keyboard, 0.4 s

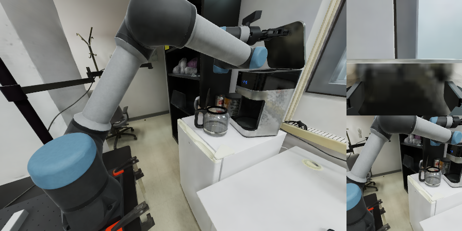R 495 -89 624, 100 4 2, 2 0 -100, 85. Camera 416, -3 42 91, 100 7 0

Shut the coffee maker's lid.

> a20 f14 s1 j3 x1
